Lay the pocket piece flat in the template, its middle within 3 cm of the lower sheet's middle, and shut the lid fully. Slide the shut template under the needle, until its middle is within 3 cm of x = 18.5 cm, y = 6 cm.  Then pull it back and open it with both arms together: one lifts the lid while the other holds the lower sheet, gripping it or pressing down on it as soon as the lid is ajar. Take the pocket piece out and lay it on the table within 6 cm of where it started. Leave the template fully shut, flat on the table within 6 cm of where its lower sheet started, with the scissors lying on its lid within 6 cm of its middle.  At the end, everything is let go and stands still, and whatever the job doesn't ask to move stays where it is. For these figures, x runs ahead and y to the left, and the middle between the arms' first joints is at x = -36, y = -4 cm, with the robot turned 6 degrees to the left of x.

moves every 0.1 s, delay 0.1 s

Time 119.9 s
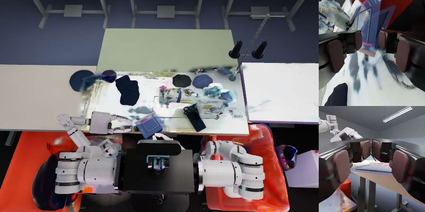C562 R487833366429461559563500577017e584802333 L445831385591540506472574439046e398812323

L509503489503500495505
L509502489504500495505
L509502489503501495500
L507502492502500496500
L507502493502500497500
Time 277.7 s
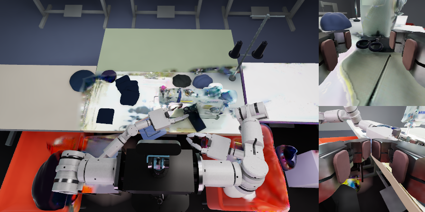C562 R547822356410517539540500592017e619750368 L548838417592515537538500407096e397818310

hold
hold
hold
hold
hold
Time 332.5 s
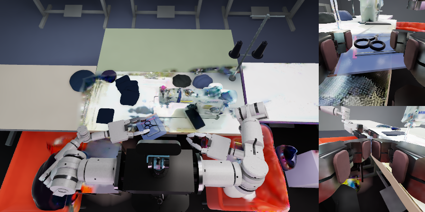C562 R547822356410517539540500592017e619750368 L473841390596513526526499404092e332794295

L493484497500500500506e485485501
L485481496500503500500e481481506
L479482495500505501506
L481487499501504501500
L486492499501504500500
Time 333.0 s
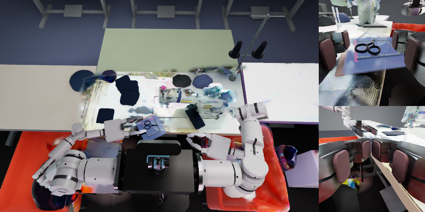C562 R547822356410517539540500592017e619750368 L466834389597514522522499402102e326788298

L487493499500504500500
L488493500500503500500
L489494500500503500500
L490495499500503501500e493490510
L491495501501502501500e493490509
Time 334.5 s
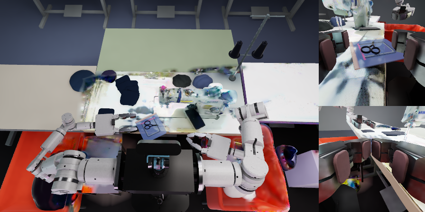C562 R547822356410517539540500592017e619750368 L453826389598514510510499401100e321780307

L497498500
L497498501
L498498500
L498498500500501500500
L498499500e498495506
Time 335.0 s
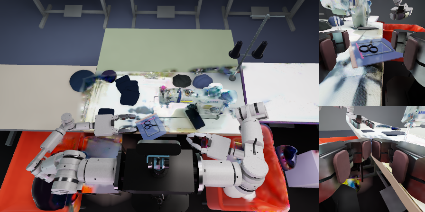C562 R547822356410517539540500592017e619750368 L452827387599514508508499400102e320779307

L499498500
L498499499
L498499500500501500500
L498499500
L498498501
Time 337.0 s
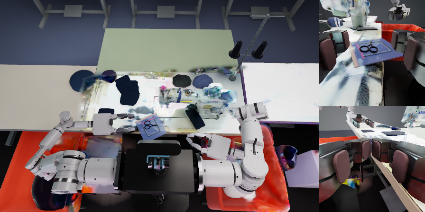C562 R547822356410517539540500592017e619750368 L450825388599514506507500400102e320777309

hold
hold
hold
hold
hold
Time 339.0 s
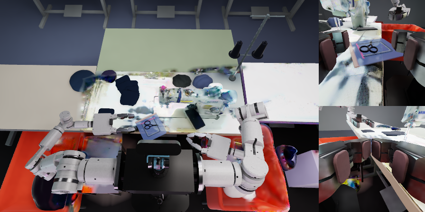C562 R547822356410517539540500592017e619750368 L450825388599514506507500400102e320777309

hold
hold
hold
hold
hold
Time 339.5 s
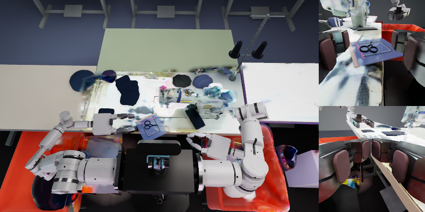C562 R547822356410517539540500592017e619750368 L450825388599514506507500400100e320777309

hold
hold
hold
hold
hold
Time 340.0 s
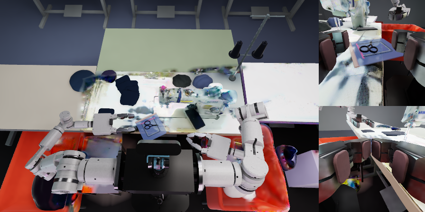C562 R547822356410517539540500592017e619750368 L450825388599514506507500400102e320777309

hold
hold
hold
hold
hold
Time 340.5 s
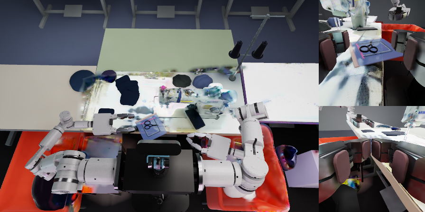C562 R547822356410517539540500592017e619750368 L450825388599514506507500400101e320777309

hold
hold
hold
hold
hold
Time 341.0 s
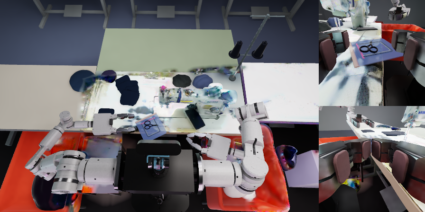C562 R547822356410517539540500592017e619750368 L450825388599514506507500400102e320777309

hold
hold
hold
hold
hold
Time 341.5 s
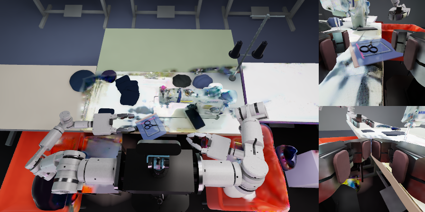C562 R547822356410517539540500592017e619750368 L450825388599514506507500400100e320777309

hold
hold
hold
hold
hold
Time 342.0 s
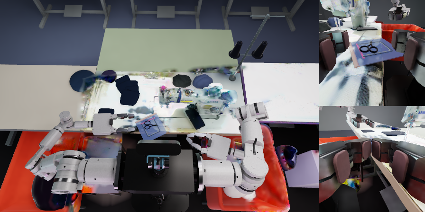C562 R547822356410517539540500592017e619750368 L450825388599514506507500400102e320777309

hold
hold
hold
hold
hold
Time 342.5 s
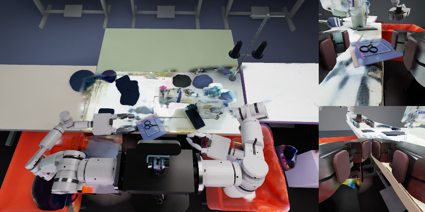C562 R547822356410517539540500592017e619750368 L450825388599514506507500400101e320777309

hold
hold
hold
hold
hold
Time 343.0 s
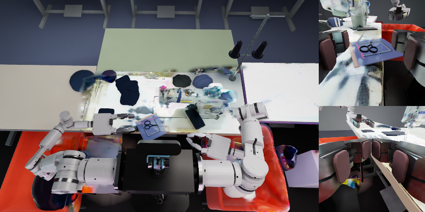C562 R547822356410517539540500592017e619750368 L450825388599514506507500400102e320777309

hold
hold
hold
hold
hold
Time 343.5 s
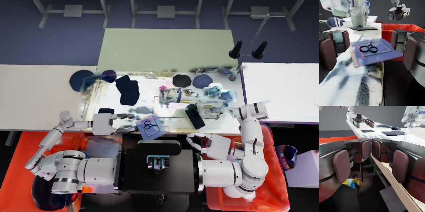C562 R547822356410517539540500592017e619750368 L450825388599514506507500400101e320777309

hold
hold
hold
hold
hold
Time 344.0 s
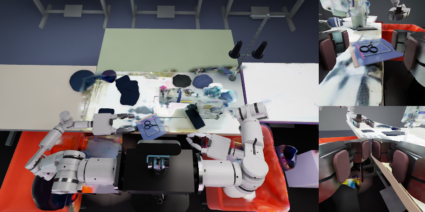C562 R547822356410517539540500592017e619750368 L450825388599514506507500400102e320777309

hold
hold
hold
R503501505499501499500
R506502509
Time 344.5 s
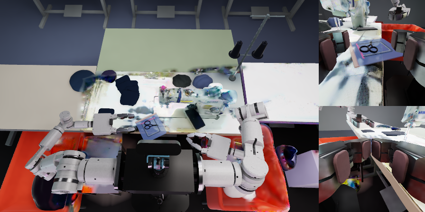C562 R547822357410517539540501592017e619749368 L450825388599514506507500400101e320777309

R507502512499502498500
R508503512499502498500
R508502512500502498500
R505502508
R505502509499501499500
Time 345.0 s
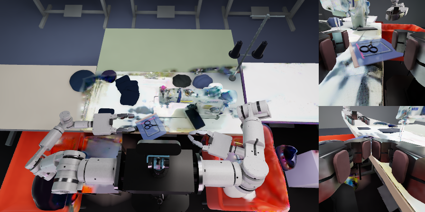C562 R550823362411520542543501590017e620745369 L450825388599514506507500400102e320777309

R506503511
R507502512500502499500
R508503512499502498500
R507503511499502498500
R505501508
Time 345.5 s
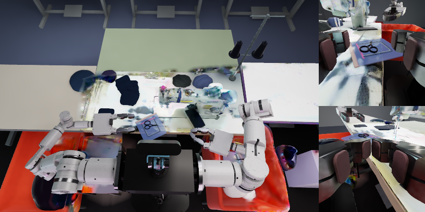C562 R554825368413523544545501589017e621741369 L450825388599514506507500400102e320777309

R505501508499501499500
R506502511499502498500
R507502512
R507503512499501499500
R507503512499502498500
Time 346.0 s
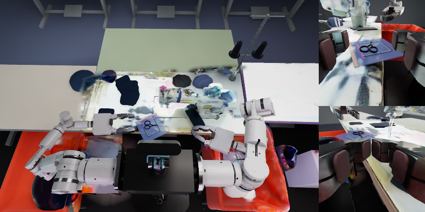C562 R558826373415526546548502588017e622738370 L450825388599514506507500400101e320777309

R505501508
R505502508500501499500
R507504510499502498500
R507504511
R507503512499502499500
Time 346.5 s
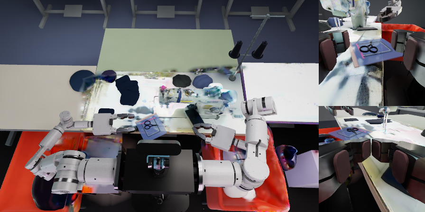C562 R561828378417529548550502586017e622734370 L450825388599514506507500400102e320777309

R506503510
R506504509500501499500
R506506510
R506506510500501499500
R505506509
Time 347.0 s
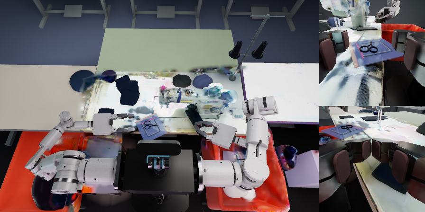C562 R565831383419531549552502585017e623733370 L450825388599514506507500400102e320777309

R503503505
R503503504499500499500
R503505506
R503504507
R503505505500501500500
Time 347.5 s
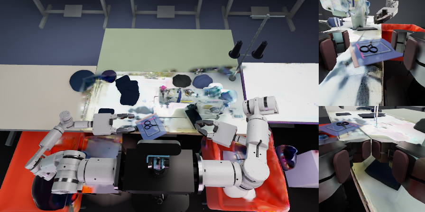C562 R567833387419532549553502585017e623732370 L450825388599514506507500400101e320777309

R503505504
R503504504
R502502503
R502502503
R502503503500501499500
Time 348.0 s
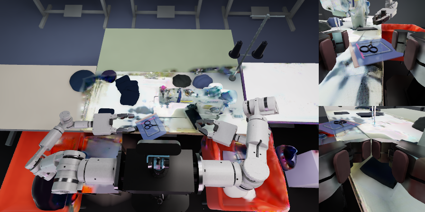C562 R568835389420532550553501585017e624733370 L450825388599514506507500400101e320777309

R501503503
R501502503
R502502502
R501502502
R501502502
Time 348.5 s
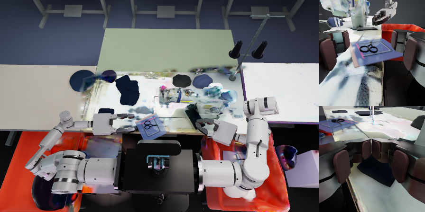C562 R569836390420533551554501584017e624733370 L450825388599514506507500400102e320777309

R501501502
R501501502
R501501502
R501501502
R501502501
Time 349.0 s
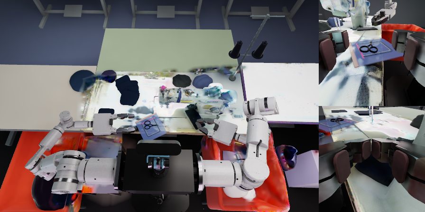C562 R570837391420533551554501584017e624734370 L450825388599514506507500400102e320777309

R501502501
R501502502499501499500
R501501502
R500501502
R501501502
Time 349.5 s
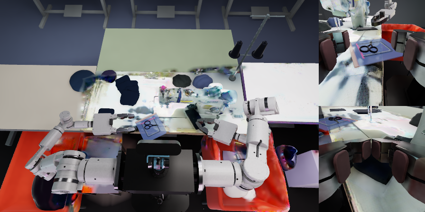C562 R570838392421534551555501584017e624733370 L450825388599514506507500400102e320777309

hold
hold
hold
hold
hold
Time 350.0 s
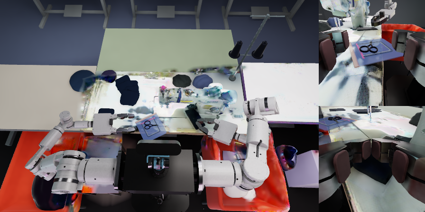C562 R571838392421534551555501584017e624733370 L450825388599514506507500400101e320777309

hold
R500501500
R500502500
R500503500
R500503500
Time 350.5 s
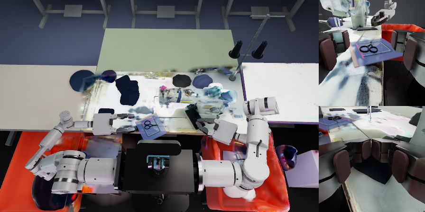C562 R571838392421534551555501584017e624734370 L450825388599514506507500400102e320777309

R499502500
R500502500
R500502500
R500502500
hold
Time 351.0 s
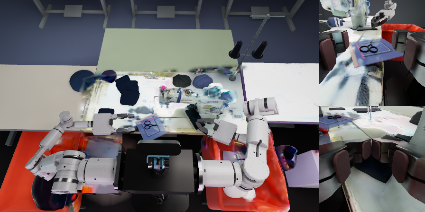C562 R570839392421534551555501584017e624735369 L450825388599514506507500400101e320777309

R500502500
R500502500
R500502500
R500502500
R500502500
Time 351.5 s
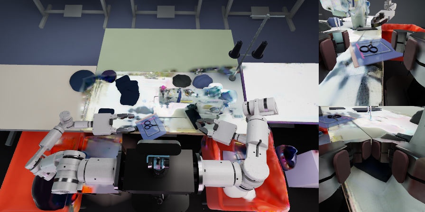C562 R570840392421534551555501584017e624736369 L450825388599514506507500400102e320777309

R500502500
R500502500
hold
R500502500
hold
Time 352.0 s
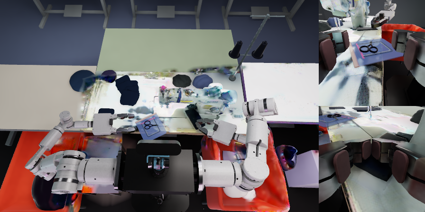C562 R570841392421534551555501584017e624736369 L450825388599514506507500400100e320777309

R500502500
R500500500
R500500500
hold
R500500500
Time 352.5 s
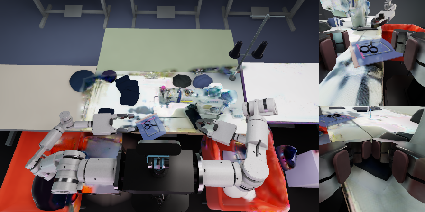C562 R570841392421534551555502584017e624737369 L450825388599514506507500400102e320777309

R500498500
R500498500
hold
R500499499
R500500498
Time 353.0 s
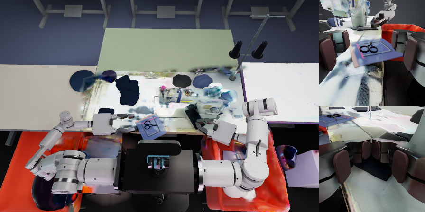C562 R570841392421534551555501584017e624737369 L450825388599514506507500400101e320777309

R501500497
R502500496
R502500497
R501500498
R501501497
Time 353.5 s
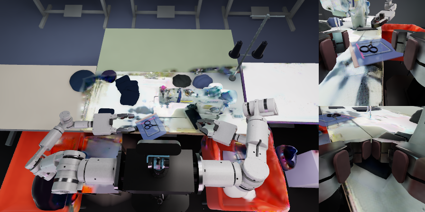C562 R571841392421534552555501583017e625737369 L450825388599514506507500400102e320777309

R501501497
R501500497
R501500498
R501500498
R501500497
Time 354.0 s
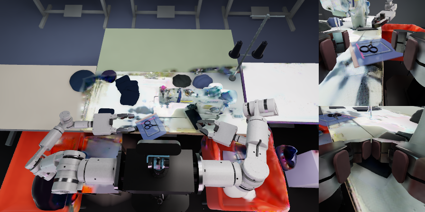C562 R571841390421534552555501583017e625737369 L450825388599514506507500400101e320777309

hold
hold
R500500498
R501500497
R501500497
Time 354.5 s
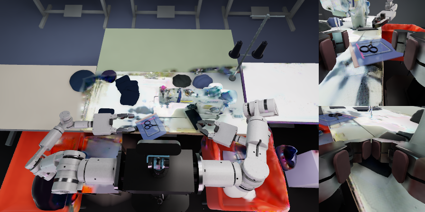C562 R572841389421534552555501583017e626738369 L450825388599514506507500400102e320777309

R501500498
R500500498
R501500498
hold
hold
